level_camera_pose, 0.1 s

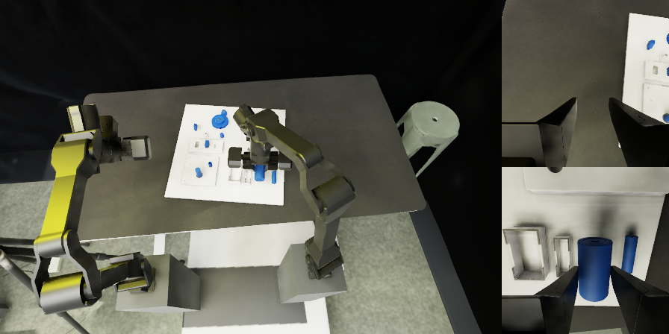R 24 803 414, 0 100 0, 100 0 -5, 28. L -359 684 419, -5 82 56, 100 0 8, 32. Camera 865, 0 88 47, 100 0 0
R506701353500600500600500495028 L410671355495582556600500508032

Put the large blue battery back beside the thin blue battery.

R507702354500600500600500495017
